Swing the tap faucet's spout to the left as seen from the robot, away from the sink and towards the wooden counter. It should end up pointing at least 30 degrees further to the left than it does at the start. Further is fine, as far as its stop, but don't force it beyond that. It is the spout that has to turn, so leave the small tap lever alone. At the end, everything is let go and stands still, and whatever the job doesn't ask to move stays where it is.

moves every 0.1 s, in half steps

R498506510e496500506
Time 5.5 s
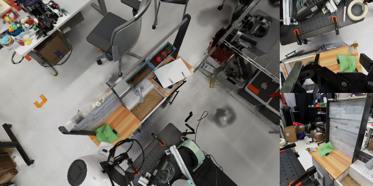C574 R472703214520597491414513452089e557605161

R490520542500500506500e485502519
R482542589499502514500e472506543
R481570649499502522500e457510572
R492598706501502528500e445518601
R512624751505502530500e438530627
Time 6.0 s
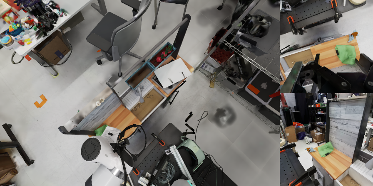C574 R470712235508599492411504454089e553606169

R511596689503500520500e451526602
R526606699507502520500e454536616
R548614721513502523500e466548629
R586634754521502523500e477562645
R575604694515502517500e484550615
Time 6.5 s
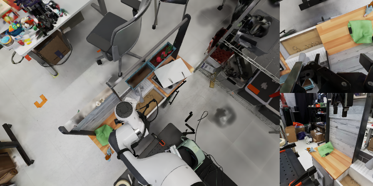C574 R482734276495600501410496458089e547613190

R605614693517502513500e494560620
R621614686524502509500e504566616
R645618685528502507500e515572615
R660616668526502503500e523574609
R646600635522500501500e524568591
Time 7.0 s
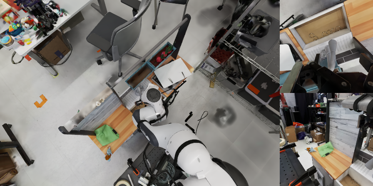C574 R510757307491598515408498461089e549623209

R598568593516498499500e517552565
R543532556510496500500e506532536
R504506532506496500500
R487492519504494502500
R487488515
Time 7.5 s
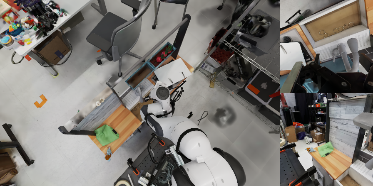C574 R520764315492598520408500461089e551629216

R491490512
R494492510
R494494508
R496498504
hold
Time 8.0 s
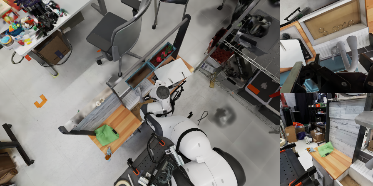C574 R519763317491597520409500459089e551629216

hold
hold
hold
R500520506500502500460
R501538512500502498460
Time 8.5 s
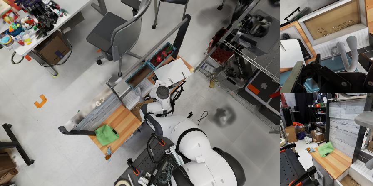C574 R519763316491598520409500459081e551630217

R497560522500502498460
R494576532500502500460
R488584537502502500460
R484584539502502500460
R472576537502502498460
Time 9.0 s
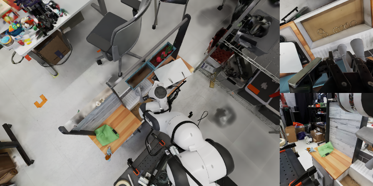C574 R517776320491598519409499459032e548638224

R462566532502502498464
R453548522502502498473
R449536514504504498483
R452520502504506498493
R456510492502506498500
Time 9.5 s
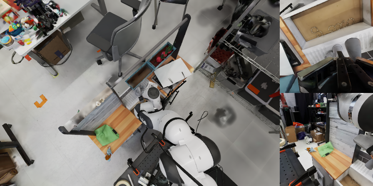C574 R508785321490598519409499458000e543646227

R459504486502506498500
R461500486502506498500
R459500486502506498500
R457500488502506498500
R472500493502506498500
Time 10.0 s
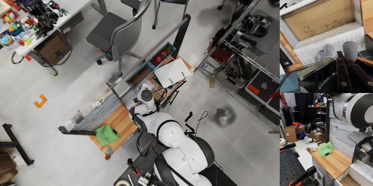C574 R499785317490598519410499457000e538646226

R474500499502506498500
R478500503502508498500
R478500505502508498500
R482502505502506498500
R484502505502506498500
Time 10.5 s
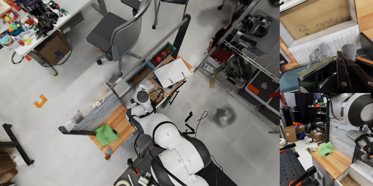C574 R493785316490598520409500458000e535647225

R486502505500506498500
R486502507500506498500
R486502507500506498500
R486502507500506498500
R492502506500506498500
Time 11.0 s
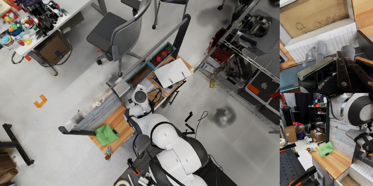C574 R490785317490597521410499457000e534648225

R498502504498506498500
R502502502498506496500
R506502502498506496500
R506500502498506496500
R506500502498506498500
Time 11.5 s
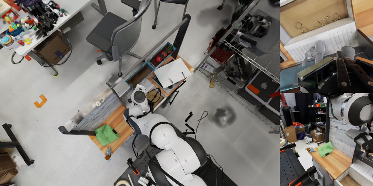C574 R489785317490597521409499458000e533648225

R506500502498506498500
R506500500
R504502500
hold
hold
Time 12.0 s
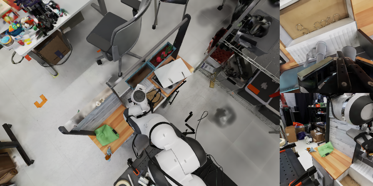C574 R489785317491598520408500461000e533648225

hold
hold
hold
R513484489502498500500
R525468477
R542440458502498498540
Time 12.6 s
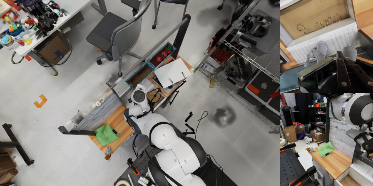C574 R491784317492598520408501460001e533647224

R555412441502498500540
R559388429502498500540
R562374421502498502540
R556382423502496502540
R550396424500496502540
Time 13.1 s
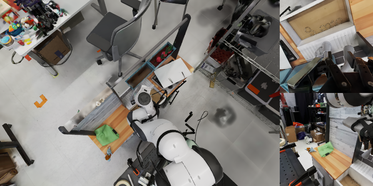C574 R498768310492597522408501462045e538633216

R539430438500494502540
R528458451498494500539
R522480465498494500530
R515492475498494500521
R513494479498494500512
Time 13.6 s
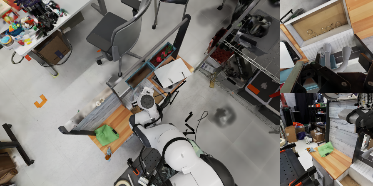C574 R501762306492597521408501462087e541626210

R511494482500494500500
R509490484
R504490490
R500492494
R498496498
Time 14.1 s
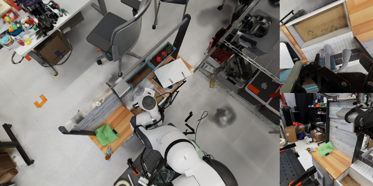C574 R503761303492598521409501459089e542625209

hold
R496502504
R496504506
R498504506
R498504504
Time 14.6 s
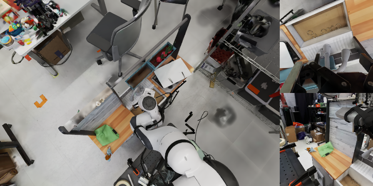C574 R502760303492597521409501459089e543624209

R500504504
R500504504
R500504504
R498504502
R498504502
R498504502
R498502502
hold
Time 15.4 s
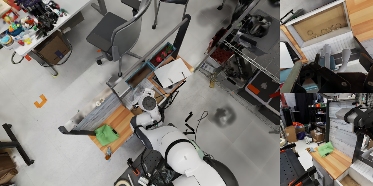C574 R503761303492597521409501459089e543625209

R498500504
R498500504
R498500504
hold
hold
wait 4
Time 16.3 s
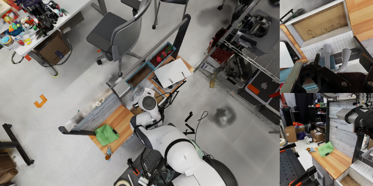C574 R502761304492597521409501459089e543625209

hold
hold
hold
hold
hold
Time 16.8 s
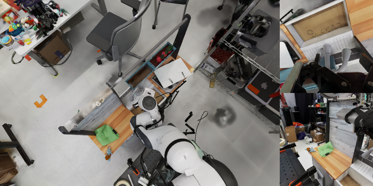C574 R502761304492597521409501459089e543625209

done
